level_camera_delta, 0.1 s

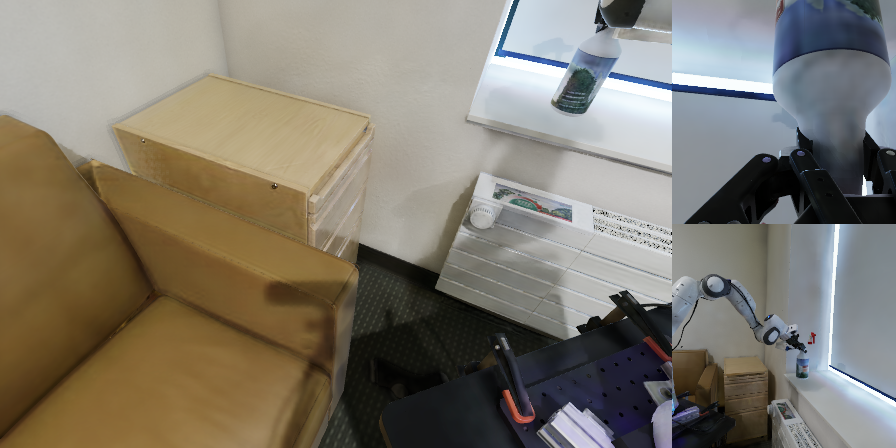R 611 202 853, 19 65 74, -97 1 25, 36. Camera 483, 4 70 72, 100 -5 0

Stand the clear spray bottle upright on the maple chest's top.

R500499503501500500464
